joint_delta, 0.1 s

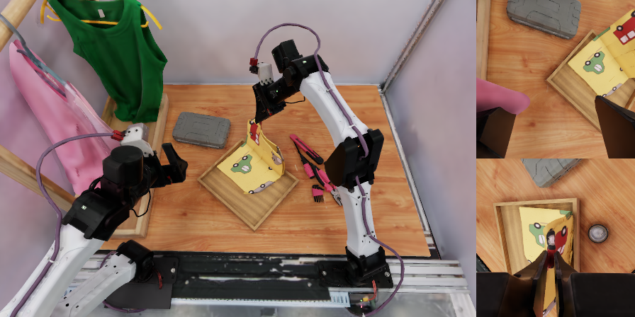R joints 24 133 139 -70 -30 -8, 428 -30 174, 15 61 -77, 66 -65 -39, 9. L joints -27 39 46 -36 -13 -27, 231 214 220, 86 -18 -48, -2 -95 31, 88. Camera -117 11 846, 51 3 -86, 2 -100 -2

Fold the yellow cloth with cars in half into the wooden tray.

R465563541458450461494
